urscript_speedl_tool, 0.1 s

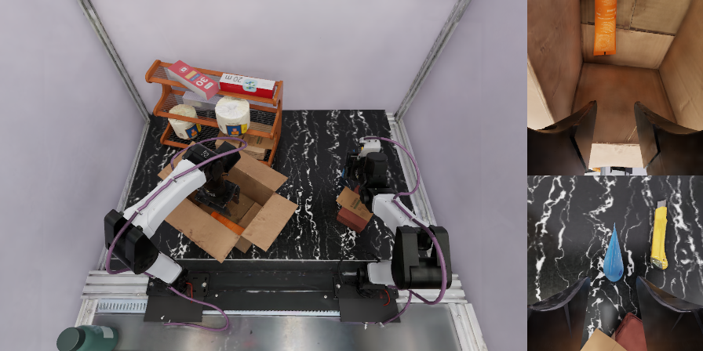R 309 850 550, 0 45 89, 100 0 0, 49. L -123 797 365, -1 100 3, 46 -2 89, 44. Camera 975, -2 86 51, 100 2 0

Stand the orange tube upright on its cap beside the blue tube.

speedl(in_tool([0.016, -0.006, -0.120, 0.06, -0.07, -0.03]), a=5) # right
rq_move(114) # right
speedl(in_tool([-0.001, -0.006, 0.123, 0.17, 0.02, -0.01]), a=5) # left
rq_move(128) # left
